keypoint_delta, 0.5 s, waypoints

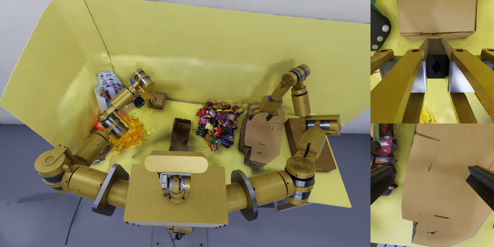R 445 1033 605, -3 100 5, 100 3 -2, 91. L -206 1128 775, 4 98 20, 98 0 -20, 0. Camera 1198, 1 87 49, 100 -1 0

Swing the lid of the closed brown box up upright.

L501503501499501501499501501
